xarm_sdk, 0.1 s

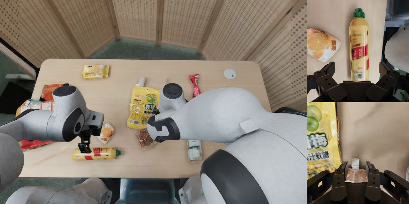R 359 -110 53, 0 0 -100, -23 -97 0, 36. L 224 245 116, -37 1 -93, -93 1 37, 85. Camera 107 -33 903, 37 -2 -93, -2 -100 1
right.set_servo_cartesian([359.0, -110.1, 52.7, 180.0, -0.3, -13.1])
right.set_gripper_position(358)
left.set_servo_cartesian([224.4, 244.9, 115.9, 158.2, 0.2, -90.9])
left.set_gripper_position(850)

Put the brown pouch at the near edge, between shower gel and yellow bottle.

right.set_servo_cartesian([361.0, -107.2, 30.5, 179.7, 0.0, -14.1])
left.set_servo_cartesian([224.4, 244.9, 115.9, 158.3, 0.2, -91.0])
left.set_gripper_position(847)
